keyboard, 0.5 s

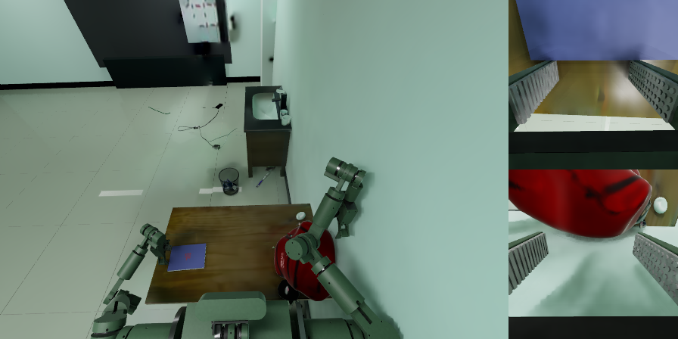R 339 858 448, 2 100 1, -4 -1 100, 85. L -548 1262 481, -1 100 0, 8 0 -100, 76. Camera 1267, -2 72 69, 100 2 0

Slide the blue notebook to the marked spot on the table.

L> d40 r1 w2 e5 x1
